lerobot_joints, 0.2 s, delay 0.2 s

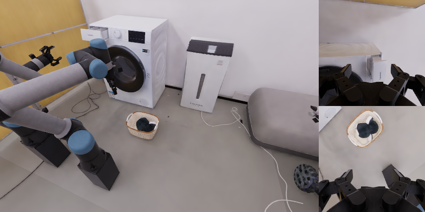R joints -204 -117 115 -90 -90 17, 333 -254 622, 3 -2 -100, -66 -75 -1, 85. L joints -178 -81 135 -242 -97 -91, 521 373 712, 99 -9 14, -14 1 99, 85. Camera -239 -771 1142, 69 25 -68, 34 -94 0
{"right_j1.pos": -204.1, "right_j2.pos": -117.3, "right_j3.pos": 115.4, "right_j4.pos": -90.0, "right_j5.pos": -90.1, "right_j6.pos": 16.9, "right_grip.pos": 100, "left_j1.pos": -178.3, "left_j2.pos": -81.2, "left_j3.pos": 135.1, "left_j4.pos": -242.2, "left_j5.pos": -96.6, "left_j6.pos": -90.7, "left_grip.pos": 100}

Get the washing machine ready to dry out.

{"right_j1.pos": -204.1, "right_j2.pos": -117.3, "right_j3.pos": 115.4, "right_j4.pos": -90.0, "right_j5.pos": -90.1, "right_j6.pos": 16.9, "right_grip.pos": 100, "left_j1.pos": -178.0, "left_j2.pos": -81.3, "left_j3.pos": 135.3, "left_j4.pos": -242.2, "left_j5.pos": -96.8, "left_j6.pos": -90.8, "left_grip.pos": 100}
